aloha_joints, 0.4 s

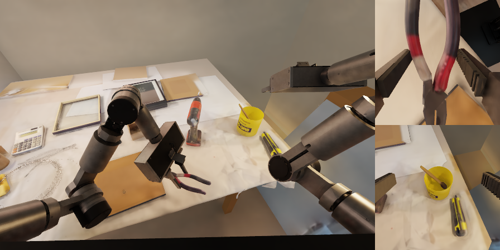R joints 166 -110 -74 -112 -33 130 -28, 580 -290 300, 76 0 -65, 0 -100 0, 92. L joints -129 -111 134 -100 -44 123 36, 407 23 82, -17 -36 -92, -91 41 1, 48. Torso joints 618. Base. Head 0 45. Camera 144 4 573, 72 -1 -69, -2 -100 -1
[-2.248, -1.937, 2.337, -1.749, -0.761, 2.145, 0.628, 0.52, 2.892, -1.925, -1.300, -1.962, -0.573, 2.264, -0.491, 1.00, 0.618, 0.000, 0.000, 0.000, 0.000, 0.786]

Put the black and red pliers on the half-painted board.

[-2.248, -1.937, 2.337, -1.749, -0.761, 2.145, 0.628, 0.06, 2.892, -1.925, -1.300, -1.962, -0.573, 2.264, -0.491, 1.00, 0.618, -0.011, 0.016, 0.034, 0.000, 0.784]
